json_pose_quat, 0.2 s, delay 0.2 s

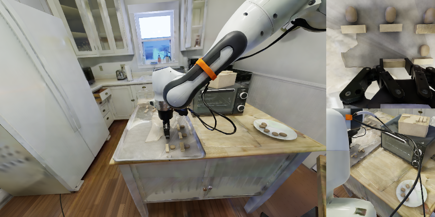R 635 214 37, -3 0 -100, -78 62 2, 50. Camera 298 483 428, 71 -53 -47, -63 -78 -7
{"arm": {"position": [0.635, 0.214, 0.037], "rotation": [0.013, 0.436, -0.900, -0.004], "gripper": 0.050}}

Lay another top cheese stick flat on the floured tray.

{"arm": {"position": [0.640, 0.215, 0.022], "rotation": [0.003, 0.443, -0.896, 0.002], "gripper": 0.011}}
